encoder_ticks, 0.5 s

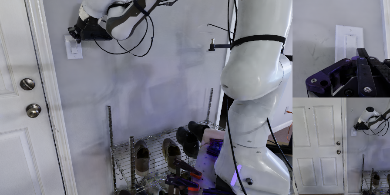R joints -27 6 15 -111 -61 169 66, 742 -122 457, 78 -33 -54, 39 92 0, 0. Camera 86 527 471, 39 -86 -34, -91 -41 0
1739,2120,2224,779,1356,3976,2802,0

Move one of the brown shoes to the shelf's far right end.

1680,2250,2262,756,1436,3862,2555,0
